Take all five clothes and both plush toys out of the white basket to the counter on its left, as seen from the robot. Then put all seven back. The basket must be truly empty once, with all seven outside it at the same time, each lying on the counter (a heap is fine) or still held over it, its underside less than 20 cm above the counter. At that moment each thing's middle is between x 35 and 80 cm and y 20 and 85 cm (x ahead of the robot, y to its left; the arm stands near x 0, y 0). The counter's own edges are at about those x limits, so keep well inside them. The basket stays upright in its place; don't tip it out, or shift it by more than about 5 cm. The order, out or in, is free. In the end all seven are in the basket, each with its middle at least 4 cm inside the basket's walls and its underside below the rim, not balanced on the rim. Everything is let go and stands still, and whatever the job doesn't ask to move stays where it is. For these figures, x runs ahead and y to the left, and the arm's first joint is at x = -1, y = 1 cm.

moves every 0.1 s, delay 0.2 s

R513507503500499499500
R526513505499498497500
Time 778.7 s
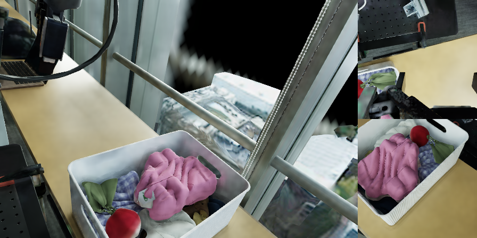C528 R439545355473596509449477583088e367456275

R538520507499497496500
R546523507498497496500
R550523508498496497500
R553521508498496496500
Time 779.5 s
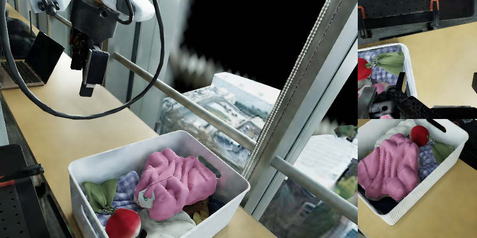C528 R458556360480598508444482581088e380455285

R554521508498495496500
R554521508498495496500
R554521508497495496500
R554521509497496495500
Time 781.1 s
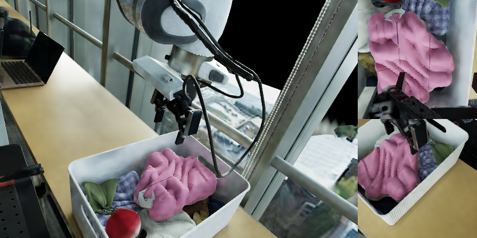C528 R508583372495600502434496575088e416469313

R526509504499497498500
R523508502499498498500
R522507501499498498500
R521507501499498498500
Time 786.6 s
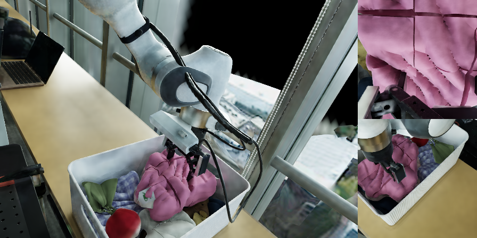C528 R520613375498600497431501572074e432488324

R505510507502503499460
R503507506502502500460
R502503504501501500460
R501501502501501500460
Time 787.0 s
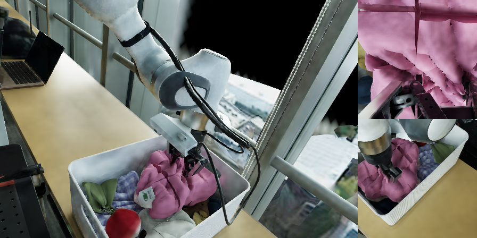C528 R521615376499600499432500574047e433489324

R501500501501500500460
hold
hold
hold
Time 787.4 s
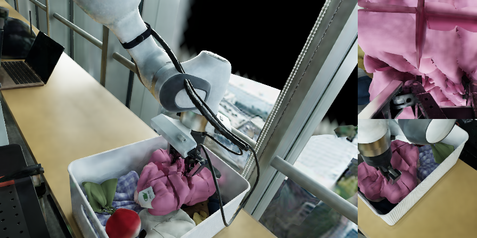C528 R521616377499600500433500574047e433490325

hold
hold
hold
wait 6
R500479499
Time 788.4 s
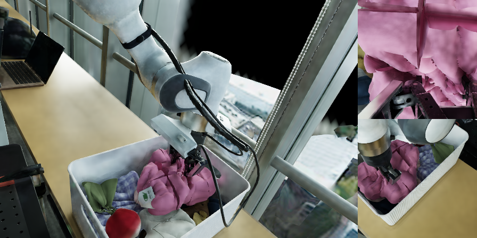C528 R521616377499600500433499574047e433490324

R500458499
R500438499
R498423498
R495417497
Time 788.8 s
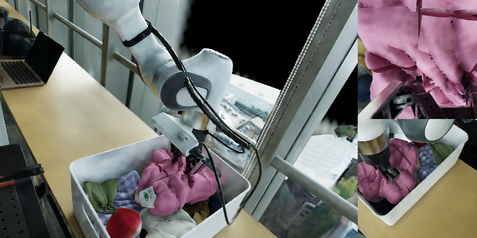C528 R522611377500600501433499574047e432487323

R493417495
R490421493497500502490
R490424491496500502490
R488426492496500502490
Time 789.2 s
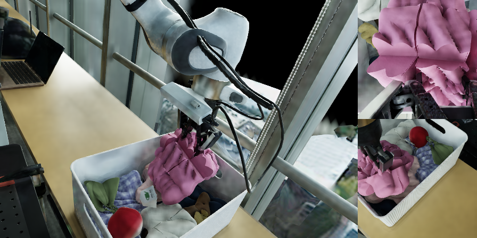C528 R524588379501600503433498574047e427480320

R487426492496501501490
R480435498495501501490
R473443503495502501490
R475462502494502501490
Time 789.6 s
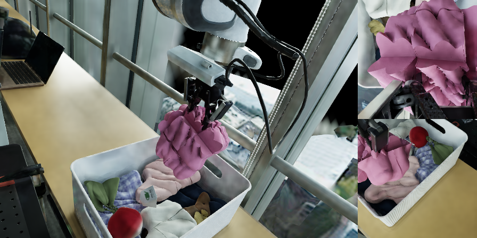C528 R522568380500600505432497573047e422475317

R481478498494503501490
R487489492494503501490
R491494488494503501490
R493494487494503501490
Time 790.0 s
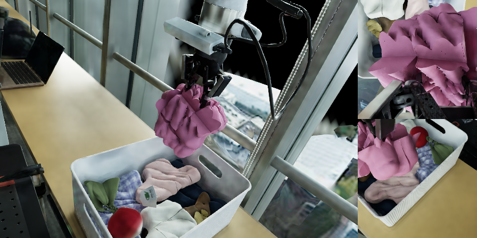C528 R518560384500600505432496573047e419472316

R493494487494503500490
R494493490496502500490
R495493494
R496495497
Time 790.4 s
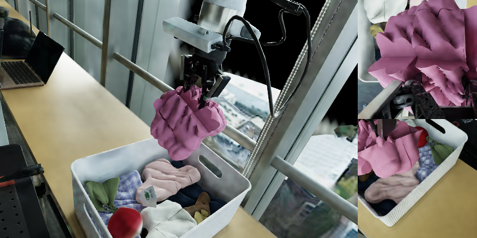C528 R517559382499600501433499574047e419472316

R497498498
R498501499
R499503499
R499503499
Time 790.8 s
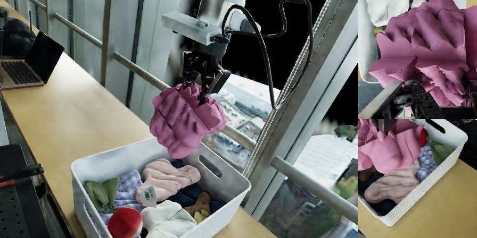C528 R516557381499600500433500575047e418471315

R499503499
hold
hold
hold
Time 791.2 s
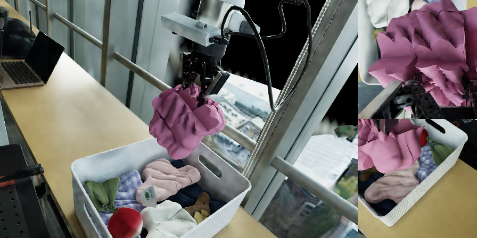C528 R516558380499600499433500575047e418471315

R501499501
R501499502
R502500502
R502500502
R502501501
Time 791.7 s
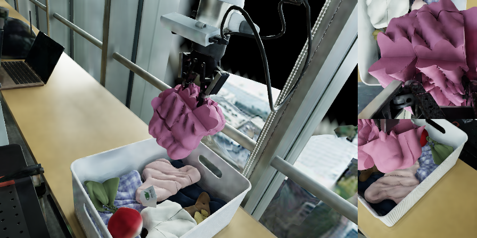C528 R516558380499600499433500575047e418471315

hold
hold
hold
hold
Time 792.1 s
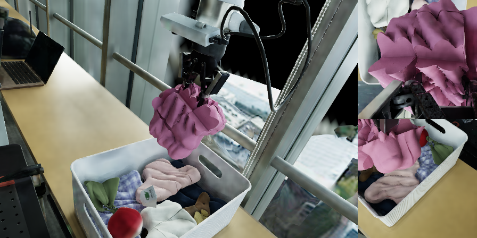C528 R516558381499600500433500575047e417471315

hold
R489498509
R478497518500501500490
R468496526
R462495530500503500490
R460495530500503500490
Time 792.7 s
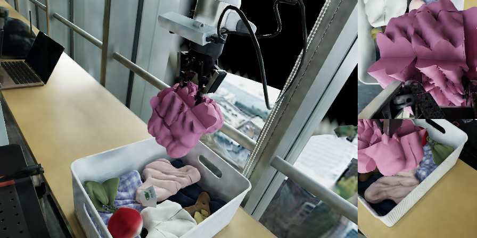C528 R512558384499600500433500574047e416470316

R460496528500504500490
R461498526499504499490
R462499525499504499490
R462499525499504499490
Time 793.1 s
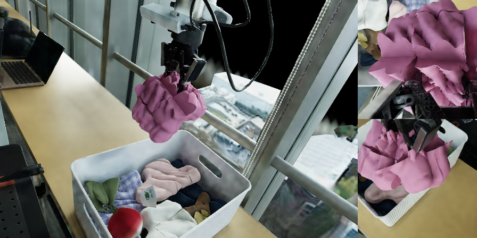C528 R500557394499600500434499575047e411468317

R463499525499504499490
R463499525499504499490
R463499525500504499490
R463500526500504500490
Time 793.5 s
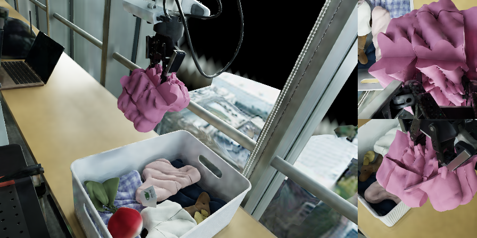C528 R489557402499600500435499576047e407467317

R464501525500503500490
R464504525499503499490
R465506526499504499490
R465509526499504499490
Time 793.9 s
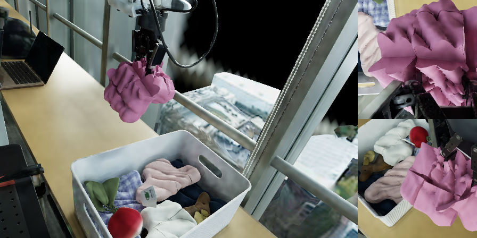C528 R477558410499600500436499577047e404466318

R465511526499504499490
R467514526499504499490
R468516526500504499490
R469518527500504499490
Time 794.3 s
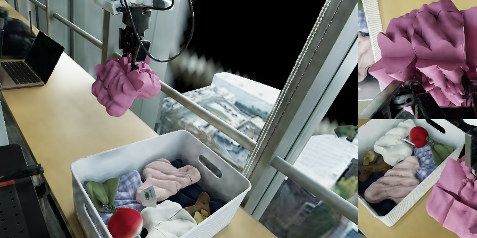C528 R465560418499600500438499578047e402466320

R470520527499504500490
R470522528499503500490
R471522529499503500490
R471522530499504499490
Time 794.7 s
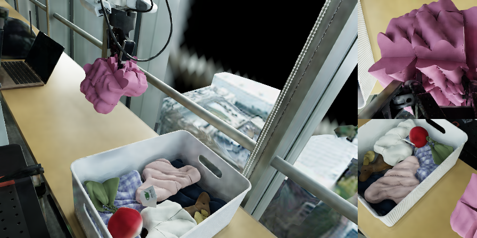C528 R455565425499600500439499579047e400467323

R471522530499504499490
R471522530499504499490
R471521531499504500490
R472521532500504500490
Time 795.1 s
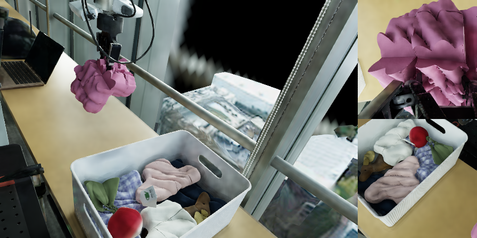C528 R444571432499600500441500580047e398469327

R472520533500504500490
R473520535500504499490
R472520535499503499490
R472520536499503500490
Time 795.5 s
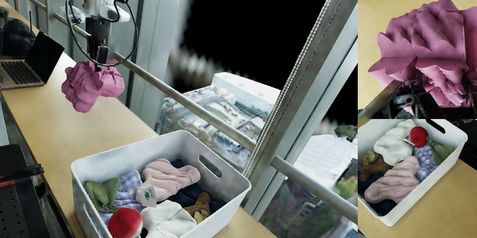C528 R434577439499600501442499581047e397471332

R472521537499504500490
R473521537500504500490
R473522537500504500490
R472522537500504500490
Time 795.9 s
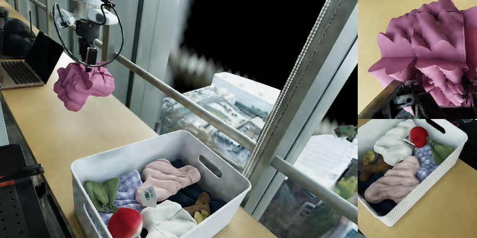C528 R423583447499600500443500582047e395475337

R472522537499504500490
R471521537499504499490
R471522538499504499490
R471522537499504500490
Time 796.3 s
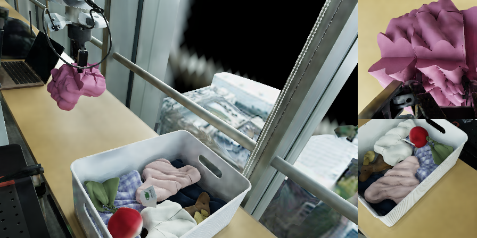C528 R413588454500600500444499583047e393480343

R471522537499504500490
R472522536499504500490
R471523536499504500490
R471524535498504500490
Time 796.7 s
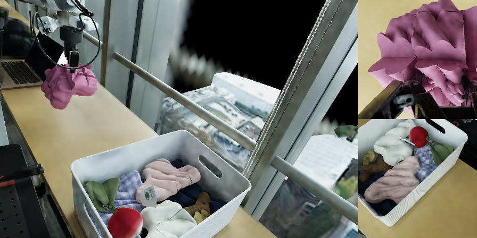C528 R403594463500600501445499584047e390487350

R471525534498504500490
R473528532498504500490
R475531530498504500490
R480537525497504500490
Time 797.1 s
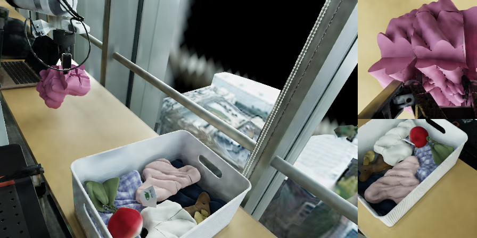C528 R392600471500600502446498584047e387495356

R485541522497504500490
R491545517497504500490
R496545513497504500490
R500535510498503499490
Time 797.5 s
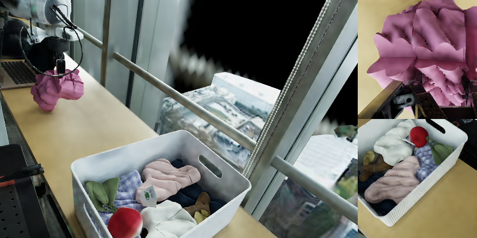C528 R385611476499600502447498585047e385505361

R502530508499503499490
R503525508
R503523508
R503521508
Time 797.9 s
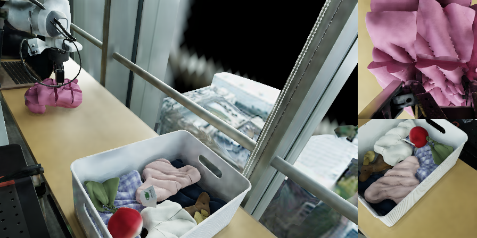C528 R384621477499600500448499585047e384513364

R503520507
R503515507
R503513506
R503513506
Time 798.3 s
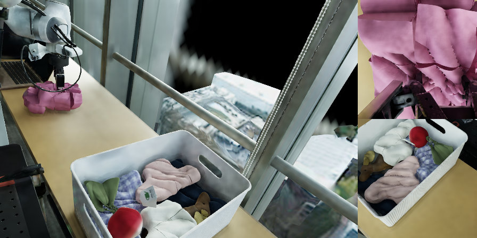C528 R384625477499600500448499585047e384516365

R503514506
R503515506
R504515506
R504512505499503499540
